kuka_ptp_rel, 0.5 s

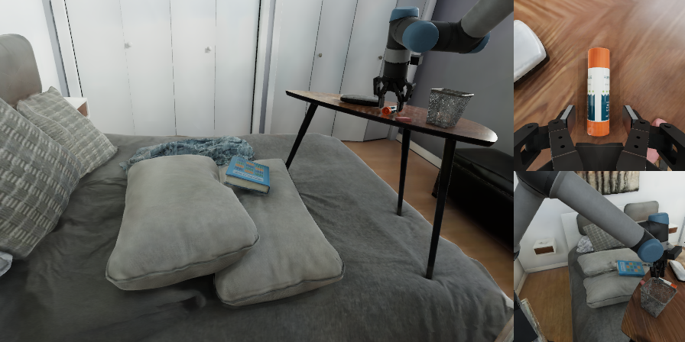R joints -217 -46 86 -137 -99 48, 637 -366 6, 1 -20 -98, -100 -7 0, 55. Camera 75 657 243, 70 -57 -44, -60 -80 7

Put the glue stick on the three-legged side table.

PTP_REL {A1 0.00, A2 -2.23, A3 -0.83, A4 3.06, A5 0.00, A6 0.00}
GRIP(55.1)
